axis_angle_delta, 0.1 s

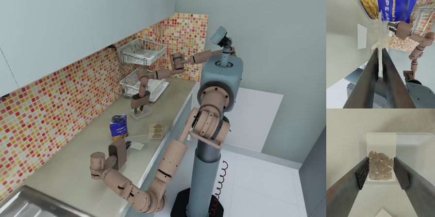R 592 -113 56, 30 -16 -94, -48 -88 -1, 45. L 431 295 129, 11 -94 -33, 15 -31 94, 5. Camera -70 995 951, 31 -76 -56, -93 -38 0

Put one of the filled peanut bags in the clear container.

right position: 0.0 0.0 -0.7; rotation: -0.54 0.40 0.74 0.4; gripper: 4.1
left position: 0.0 0.0 0.0; rotation: 0.48 0.86 -0.15 0.1; gripper: 0.0
